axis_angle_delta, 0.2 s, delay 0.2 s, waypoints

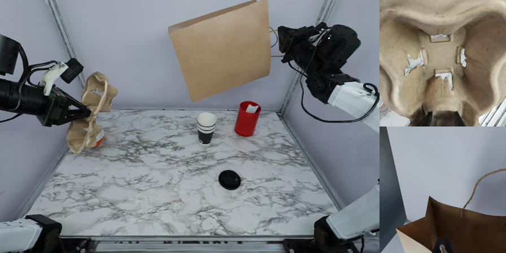R 459 -288 518, 89 31 33, 40 -16 -90, 3. L 199 267 379, 56 -54 -63, -69 -72 1, 21. Camera -176 7 647, 77 -1 -64, 0 -100 2

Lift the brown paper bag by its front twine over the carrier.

right position: -5.6 2.8 0.8; rotation: -0.94 -0.01 -0.33 6.6; gripper: 0.0
left position: 0.0 1.8 4.4; rotation: -0.62 -0.77 -0.15 7.0; gripper: 0.0
